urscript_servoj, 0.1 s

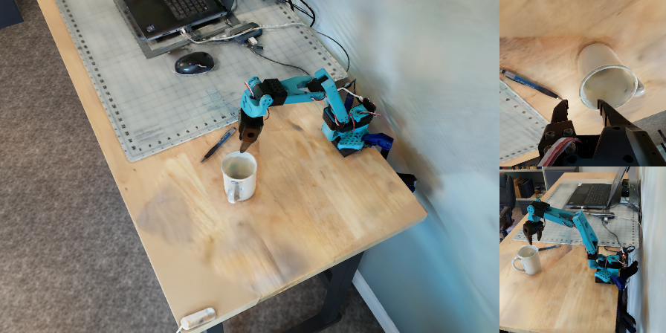R joints 4 22 -42 94 -112, 262 -27 127, 27 -3 -96, 47 87 10, 29. Camera 585 578 1024, -28 -50 -82, -87 49 0
servoj([0.0764, 0.3874, -0.7260, 1.6361, -1.9618])
rq_move(189)

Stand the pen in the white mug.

servoj([0.2221, 0.2746, -0.5755, 1.5896, -1.5673])
rq_move(187)
